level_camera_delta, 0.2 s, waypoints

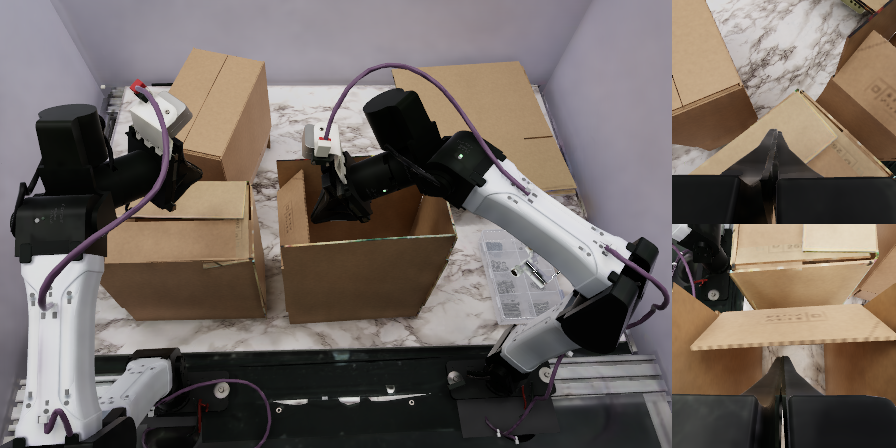R -3 634 389, -87 49 -8, -6 5 100, 0. L -189 587 430, 56 42 72, 79 0 -61, 0. Camera 933, 3 86 51, 100 -4 0

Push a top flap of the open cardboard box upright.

R476485506504505503500 L500500500500500500500
